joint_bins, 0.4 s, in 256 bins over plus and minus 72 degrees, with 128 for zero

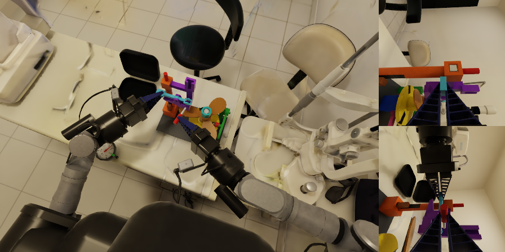R joints -47 -53 70 -126 45 22 -79, 360 95 225, 44 90 -6, 9 3 100, 12. L joints 8 23 11 -121 93 36 63, 436 190 209, 86 -51 -1, 0 -2 100, 10. Camera 163 0 786, 32 10 -94, 31 -95 0

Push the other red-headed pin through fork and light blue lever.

122 133 125 142 133 103 129 0 128 128 128 128 128 128 128 0
